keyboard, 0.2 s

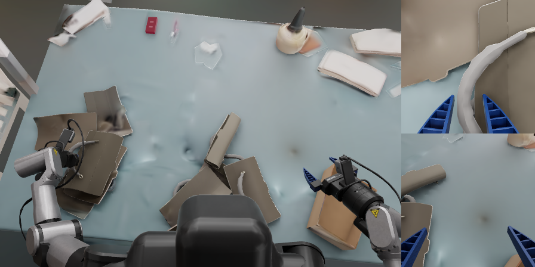R 428 1001 332, -32 56 76, 92 0 38, 102. L -519 1181 433, -4 91 42, 96 15 -23, 36. Camera 1252, 1 91 41, 100 -1 0

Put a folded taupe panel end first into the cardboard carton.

L> f1 s1 x1
